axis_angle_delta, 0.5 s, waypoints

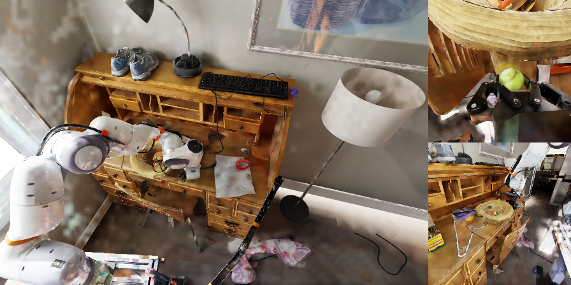R 512 -319 28, 13 23 -96, 87 -49 1, 62. Camera -104 -503 1028, 66 3 -75, 5 -100 0

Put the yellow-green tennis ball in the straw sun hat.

position: -1.0 -1.4 6.3; rotation: 0.07 0.95 -0.30 0.1; gripper: 2.2
